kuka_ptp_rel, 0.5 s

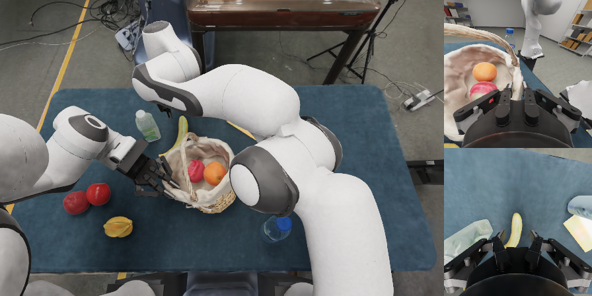R joints 16 57 27 -63 -19 107 -14, 613 148 90, -16 -3 -99, 15 -99 1, 60. L joints -28 4 37 -145 -45 98 105, 311 136 164, -42 -74 -52, -90 43 11, 21. Camera 131 -24 854, 41 2 -91, 1 -100 -2

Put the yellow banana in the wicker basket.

R: PTP_REL {A1 1.46, A2 5.11, A3 -0.91, A4 4.33, A5 -0.76, A6 1.01, A7 -0.43}
R: GRIP(60.4)
L: GRIP(0.0)
